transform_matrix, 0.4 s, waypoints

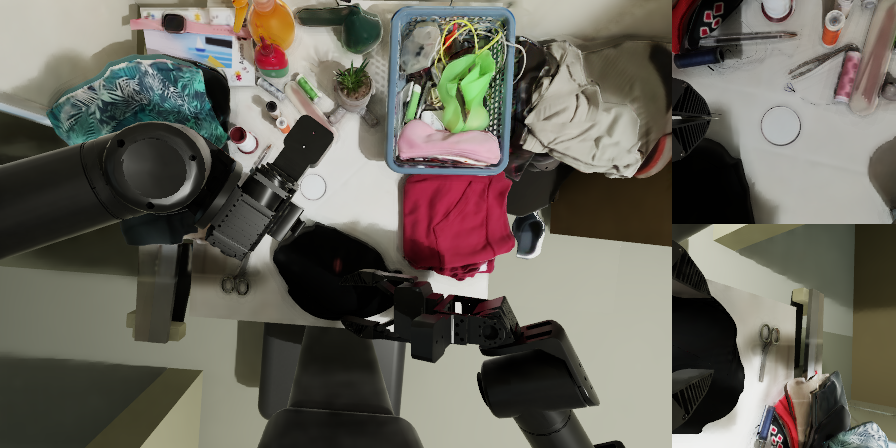R 196 4 112, -8 86 -50, 100 9 0, 58. L 343 124 108, 0 0 -100, -52 -85 0, 1. Camera 348 36 706, -4 -1 -100, 8 -100 1
right matrix: -0.046 0.996 -0.081 0.196 0.496 0.093 0.863 0.004 0.867 0.000 -0.499 0.112; gripper: 0.058
left matrix: 0.852 -0.524 0.005 0.343 -0.524 -0.852 -0.003 0.124 0.005 0.000 -1.000 0.108; gripper: 0.001

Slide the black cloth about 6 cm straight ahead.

right matrix: -0.048 0.996 -0.076 0.199 0.499 0.090 0.862 -0.029 0.865 0.003 -0.501 0.137; gripper: 0.094
left matrix: 0.816 -0.579 0.007 0.320 -0.579 -0.816 -0.001 0.106 0.006 -0.003 -1.000 0.106; gripper: 0.000
